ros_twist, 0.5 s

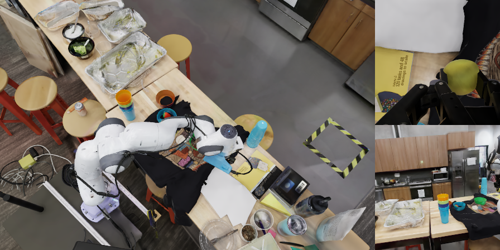R 500 -398 154, 0 -3 -100, -14 99 -3, 38. Camera 19 -553 1449, 36 29 -89, 64 -77 1

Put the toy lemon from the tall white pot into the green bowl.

twist: {linear: {x: 0.039, y: 0.131, z: -0.013}, angular: {x: 0.04, y: 0.00, z: -0.36}}
gripper: {position: 0.038}
